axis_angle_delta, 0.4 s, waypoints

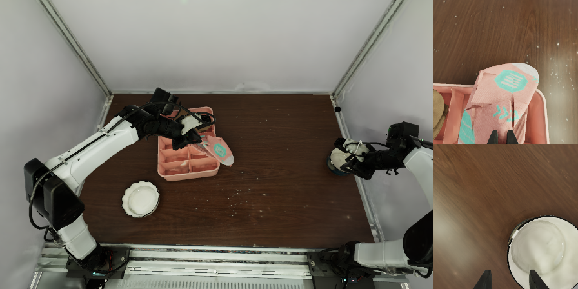R 312 -456 118, 29 28 -92, 77 -63 5, 35. L 367 69 190, 12 -66 -75, -98 -19 1, 9. Camera 2 -19 820, 48 3 -88, 2 -100 -2

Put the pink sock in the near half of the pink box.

right position: -0.1 0.1 0.0; rotation: -0.90 0.37 -0.23 0.6; gripper: 3.6
left position: -2.6 7.8 -3.5; rotation: -0.88 -0.13 -0.47 6.0; gripper: 0.0
